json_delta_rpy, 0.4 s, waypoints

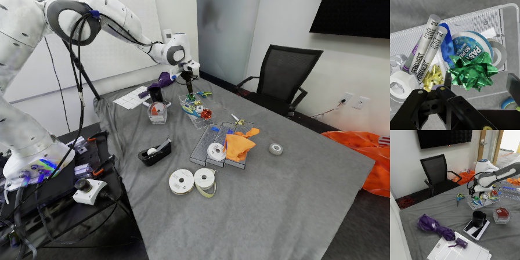R 765 82 89, 9 -3 -100, 46 89 1, 71. Camera 309 -654 537, 40 62 -67, 81 -58 -6

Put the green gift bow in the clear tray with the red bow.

{"arm": {"position": {"x": -44.4, "y": -26.7, "z": 91.9}, "rotation": {"roll": 0.1, "pitch": 1.7, "yaw": -0.1}, "grip": 1.00}}
